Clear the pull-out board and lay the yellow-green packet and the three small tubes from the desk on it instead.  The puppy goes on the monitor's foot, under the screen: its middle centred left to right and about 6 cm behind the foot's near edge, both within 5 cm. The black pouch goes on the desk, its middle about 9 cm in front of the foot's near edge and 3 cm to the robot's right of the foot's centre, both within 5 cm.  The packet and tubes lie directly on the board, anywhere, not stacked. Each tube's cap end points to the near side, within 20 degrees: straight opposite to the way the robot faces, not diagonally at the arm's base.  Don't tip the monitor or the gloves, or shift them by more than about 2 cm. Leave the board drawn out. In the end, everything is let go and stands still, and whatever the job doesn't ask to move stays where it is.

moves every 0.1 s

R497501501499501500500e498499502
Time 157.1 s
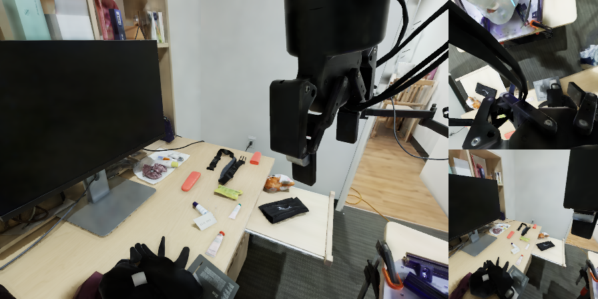C528 R531532304523597503429519433087e629449272

R490503503497504502500e492497506
R479508508494508504500e483493514
R464513515491515507500e472489524
R451520524488522508500e459486535
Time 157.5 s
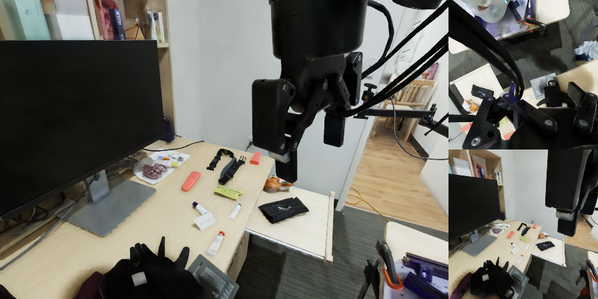C528 R526534307519598497423513438087e626447275

R440527535485529508500e446485545
R432536548484535508500e434487554
R429546564484541507500e425492562
R431558581485547506500e418500567
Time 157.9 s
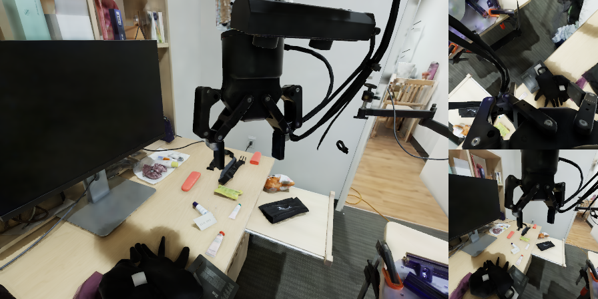C528 R509545321504598479406497467087e612444287

R439572599488552503500e414509571
R456555575492539501500e435510553
R467565586495541499500e434519553
R478575600498547497500e434527554
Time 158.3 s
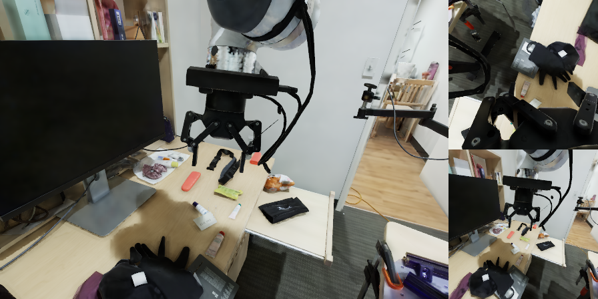C528 R499565348491596472401494512087e592447304

R495591624502555496500e430538559
R501572598501541496500e445532547
R520581607504542493500e444541548
R538585616509546492500e446548548
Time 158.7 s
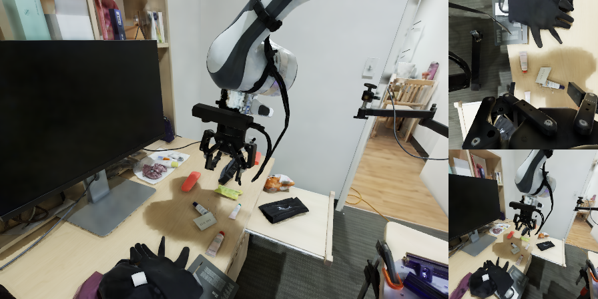C528 R504589380484597482417497555087e576456318

R529562590508536493500e459539535
R550568598511537491500e458547537
R566567604515539490500e459553537
R551549582513530493500e469543528
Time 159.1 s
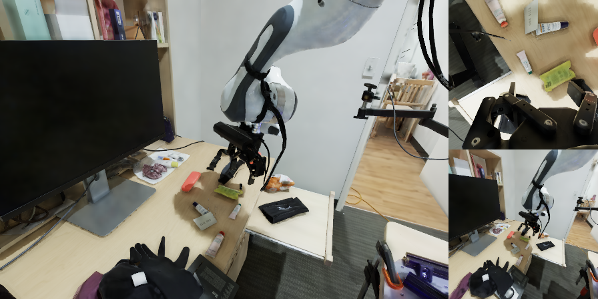C528 R522610408490599499443495582087e565468328

R566549586515529491500e469549529
R574544586518529490500e471553528
R586538590521530488500e472557528
R588532584521528488500e475558526
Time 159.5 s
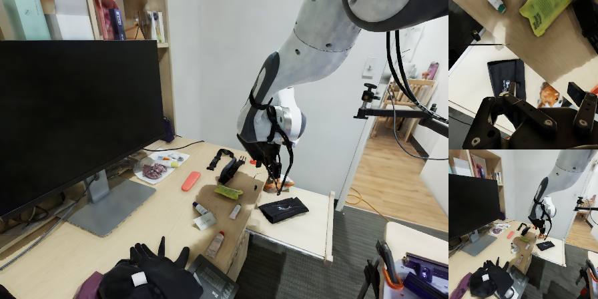C528 R547622432503599517468485594087e558481336

R576523572520523489500e479553521
R557515557517517492500e484544516
R534508541513511495500e489532511
R515504526508506498500e493521506
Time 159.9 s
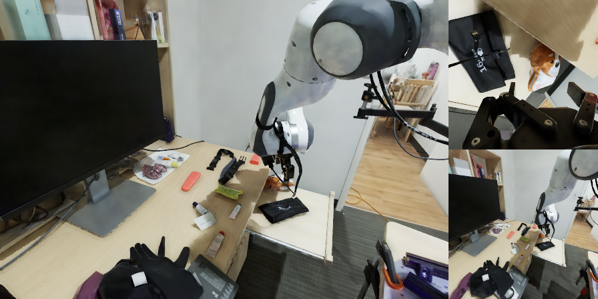C528 R566627446517594530482473595087e554492341

R502500517505503500500
R497498512503502501500
R497497509502502501500
R498498508
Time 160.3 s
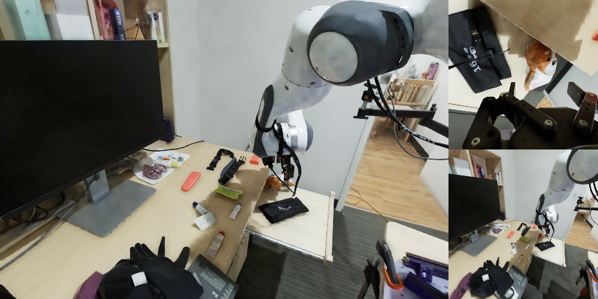C528 R567627448517593531483471594087e553494341

R498499506
R498500505
R499501503
hold
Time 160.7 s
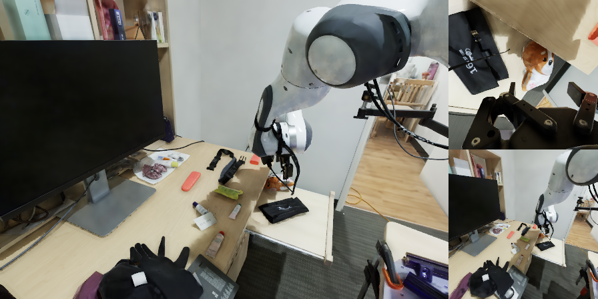C528 R566626450517593532484470594087e553494341

hold
hold
hold
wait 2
R500506506494504500500
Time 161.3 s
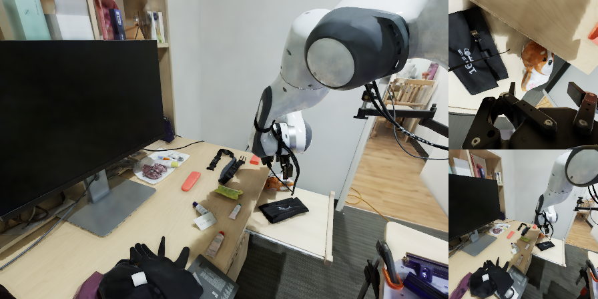C528 R567627450517593532485471594087e553496342

R500513514488508500500
R503525519490507499500
R506537523494504498500
R509539519497501498500
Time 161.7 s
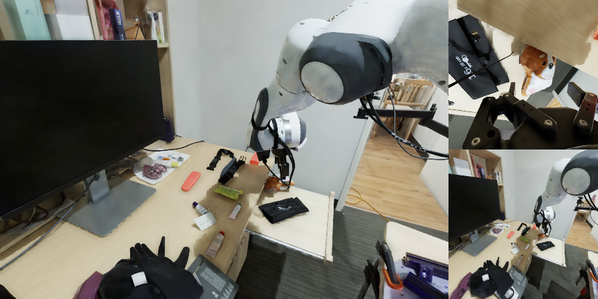C528 R566632453519596523491478597087e553502345

R512546516
R510549515
R507540514
R505533514
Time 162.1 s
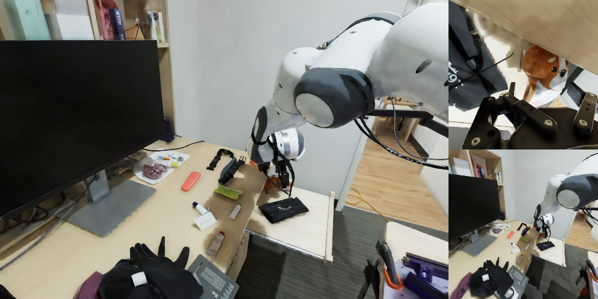C528 R570644455521596521490481598087e554512349

R504527513
R501520512
R501517509
R501513507
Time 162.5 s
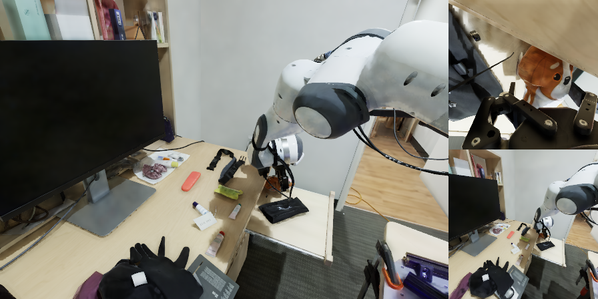C528 R571649457521595521490481598087e555517352

R501511506
R500508505
R500506505
R500504505
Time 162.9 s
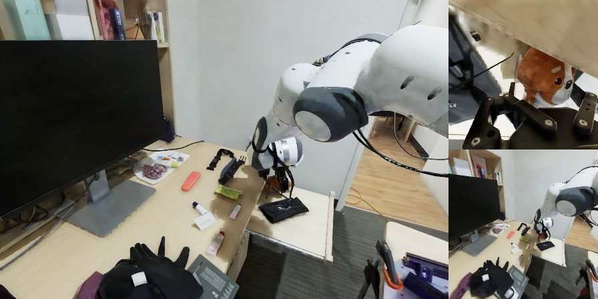C528 R571651458521595521490481598087e555519352

R500503504
R500503504501500502460
R500503504501500502460
R500502504501500502460
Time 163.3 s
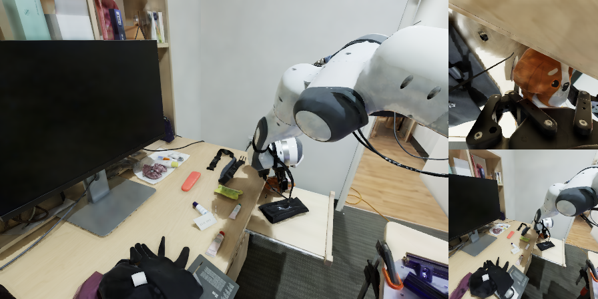C528 R571651458520596521491480598073e556519353

R500501503500500501460
R500501501500500501460
R500500500500499500460
R500500498500499500460
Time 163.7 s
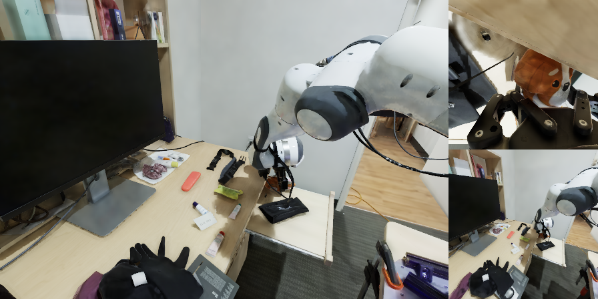C528 R571652459519596522491479597071e557519354

R500500498
R500500497
R500500497
R500500497
R504498495
R508496493
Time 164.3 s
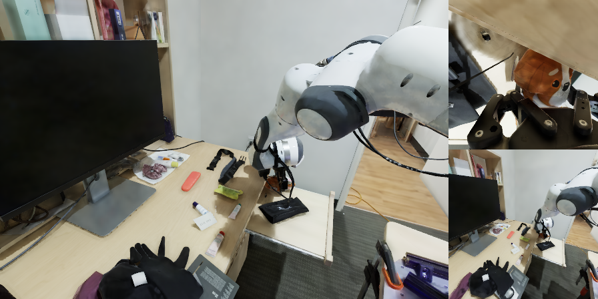C528 R571652460519596522491479597071e557519354

R512491492
R515485490
R515471490
R513457491
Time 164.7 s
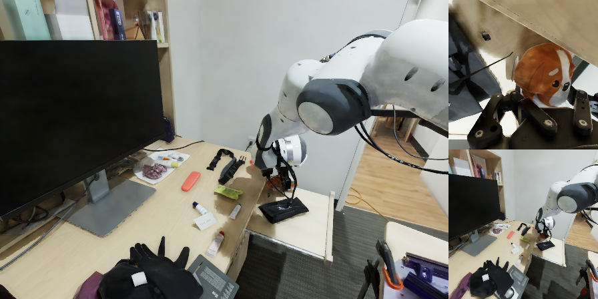C528 R574650458519596522491479597071e558516354

R508460494
R506468494
R505479493
R505487492
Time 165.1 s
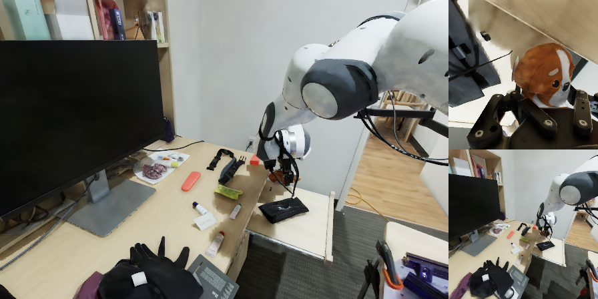C528 R575643459518596523491479597071e558510353

R505491493
R504492494
R503491496
R502492497
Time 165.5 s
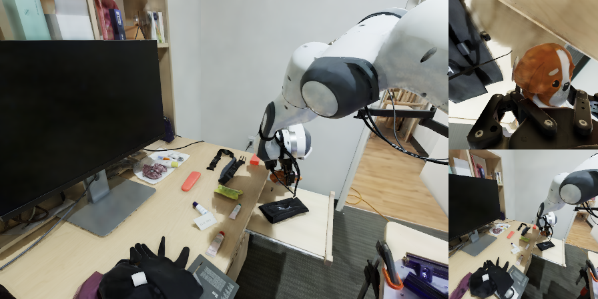C528 R576641457519596522490479597071e558509352

R501494498
R500498499
R500500499
hold
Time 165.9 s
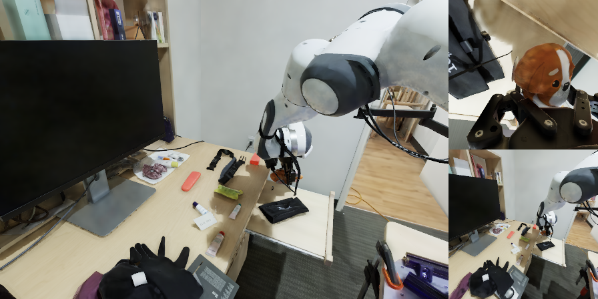C528 R576640457520596522490480597071e557508351

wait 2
R500501502
R500501502
R499501502
R499501502
R499501502
R499478498500494500490
R498454494500488499490
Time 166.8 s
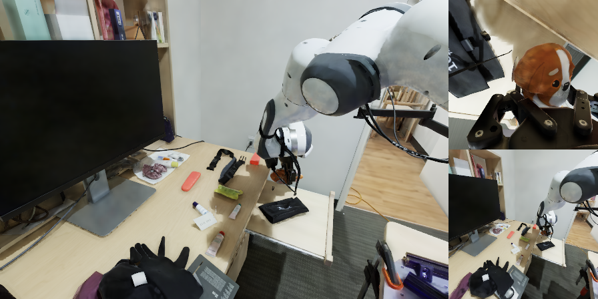C528 R576639457519596522487480597071e557506351

R487442487500481498490
R475438478501477498490
R464454471501476497490
R459471468501476497490
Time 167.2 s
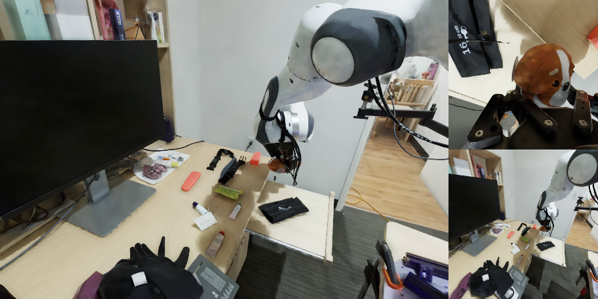C528 R568623454515596526467480592071e557494345

R464486472502480497490
R464495475502480497490
R464497478503480497490
R464497481503481497490
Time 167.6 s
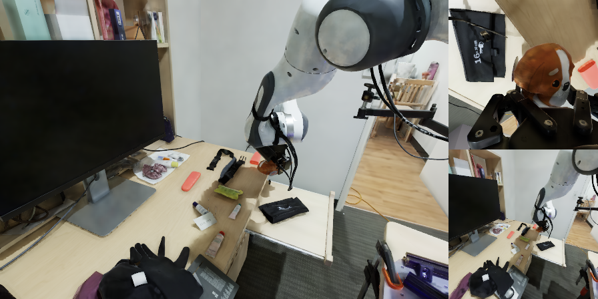C528 R556622447512595528449481584071e555489339

R461496482504481497490
R458495482504480497490
R459495482504481498490
R459495481504481498490
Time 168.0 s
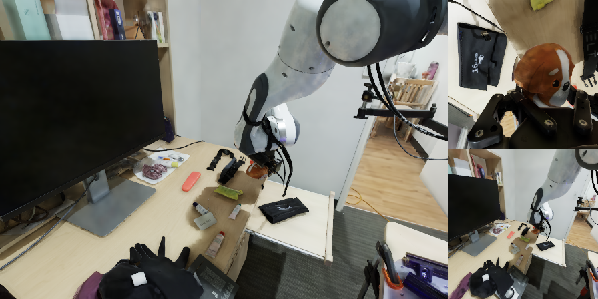C528 R543622442508595531434481573071e553487336

R458495481504480498490
R460495482504481498490
R459495482504480499490
R458495482504480499490
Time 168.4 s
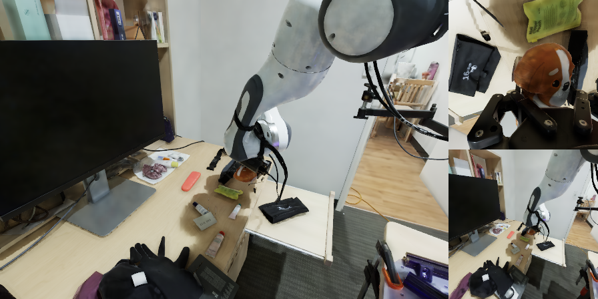C528 R530621436503594534421481558071e551486333

R460495483504481499490
R459495482504481499490
R457495482504480499490
R458496482504480499490
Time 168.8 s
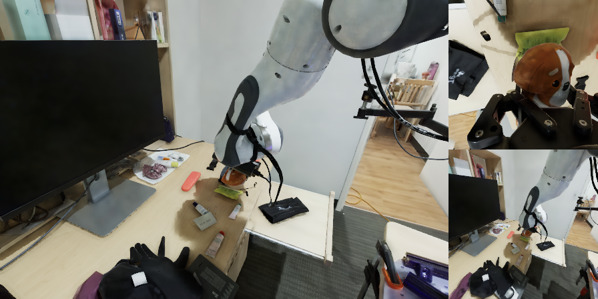C528 R518621431497594535411482542071e550486330

R457496482504480499490
R456496483505480500490
R456496485505481500490
R454497485505481500490
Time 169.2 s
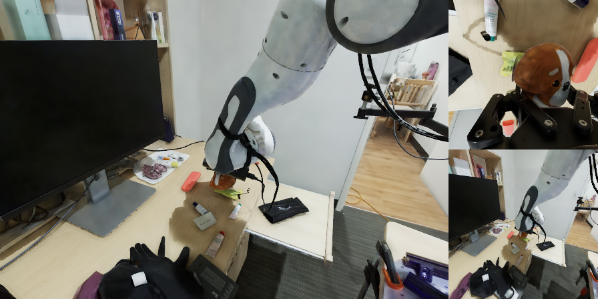C528 R506621425491593536405482524071e549485329

R453497485504480500490
R453497486504481501490
R452498486505480501490
R452498487505480501490
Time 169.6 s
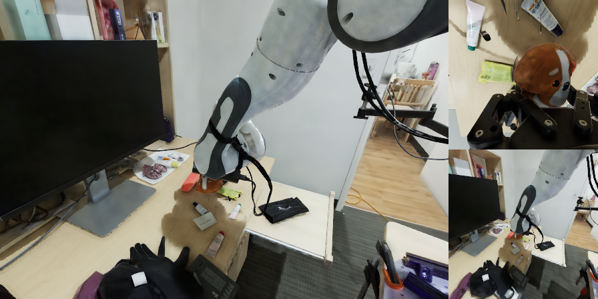C528 R492620419485592535402482505071e549486328

R454499488505481501490
R453500489504481501490
R452502489504480502490
R453503490504481502490
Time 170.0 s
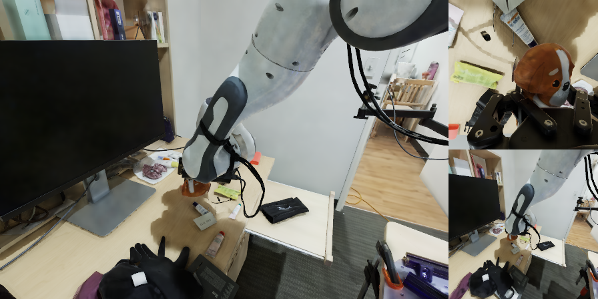C528 R480618413478592533403482486071e548486327

R452505491505481502490
R451506491505480502490
R451507491505481502490
R450508491504481503490
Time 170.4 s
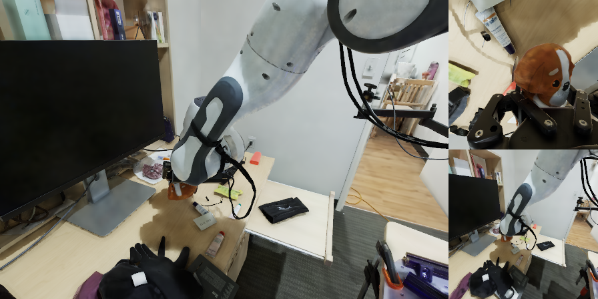C528 R467618407472591530407482467071e548488329

R448509492504480503490
R451509493504481503490
R450510495504483503490
R449511495503484502490
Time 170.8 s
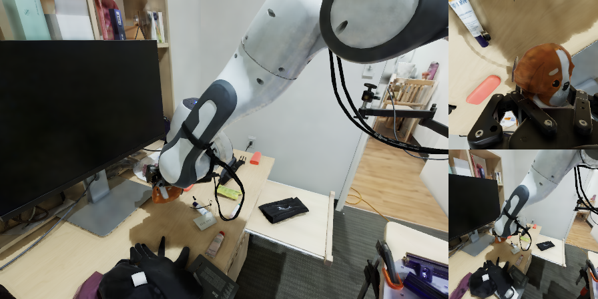C528 R454617404465590527415482450071e547492331

R448512494502485502490
R446513494502487502490
R445514496502489502490
R446515498502491502490
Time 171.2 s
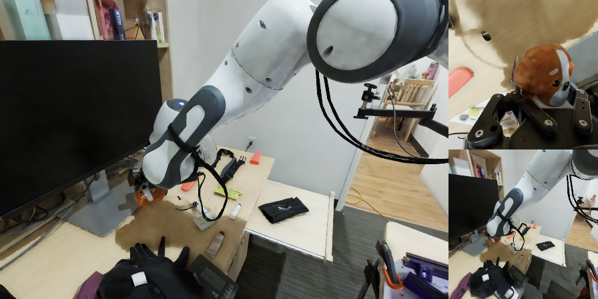C528 R441618400461589523422481440071e545499333

R454515500501493501490
R461520501501495501490
R467523502502496501490
R470525501502497501490
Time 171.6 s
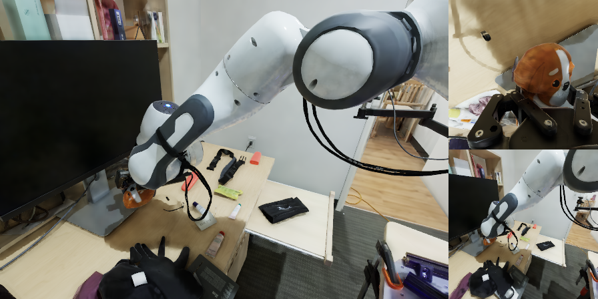C528 R432620400459589521425481436071e542507333

R474525500502497501490
R476522500502497501490
R479519500502498501490
R481517500
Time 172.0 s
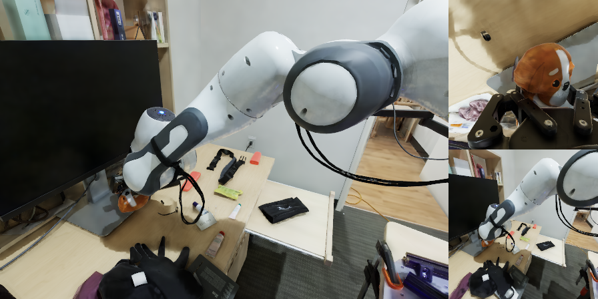C528 R428624400459589521427481435071e541514334

R483516500
R484516499501498501490
R485515499
R487514499
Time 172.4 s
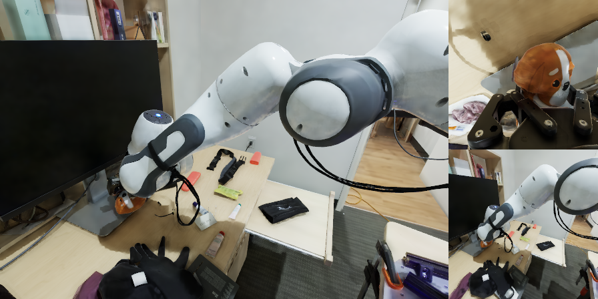C528 R425626400458589520427481434071e540518333

R490512499
R492510499
R493509498
R494509498
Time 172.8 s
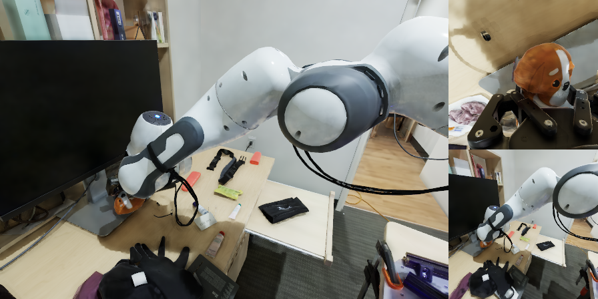C528 R424627401458588520428481434071e540521334

R494509498
R495508498
R496506499
R498503500
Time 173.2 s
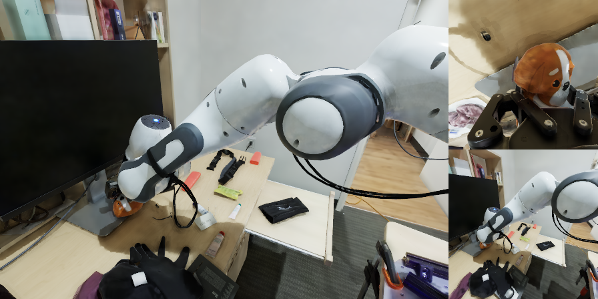C528 R423629400457588521429481432071e540523333

hold
hold
hold
hold
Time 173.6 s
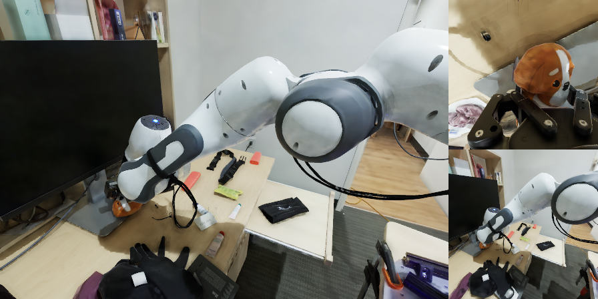C528 R422629400457588521428481433071e540524333

hold
R501499499500500500517
R501499499500500500517
R501499499500500499517
